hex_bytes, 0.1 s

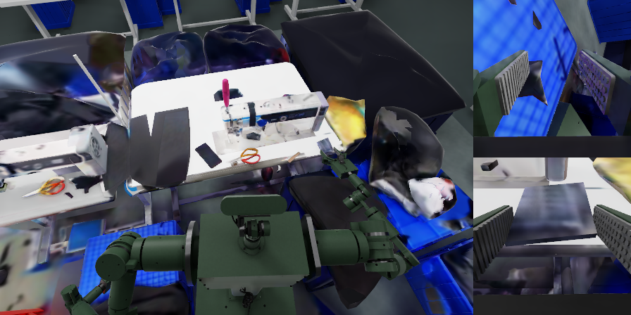R 509 1156 808, -22 34 91, 97 0 24, 71. L -561 1427 296, 35 58 74, 40 -81 44, 48. Camera 1182, 0 83 55, 100 1 0

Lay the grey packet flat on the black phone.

81779D80080080080032980080080080080080068F
